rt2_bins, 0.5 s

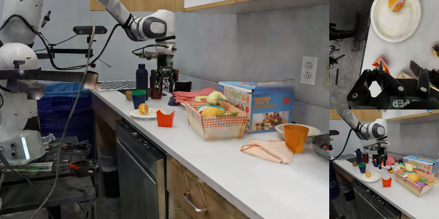R 579 121 139, -4 -4 -100, 94 33 -5, 72. Camera 90 -1118 372, 36 91 -23, 93 -37 0

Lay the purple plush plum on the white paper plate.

0 142 81 127 127 129 127 0
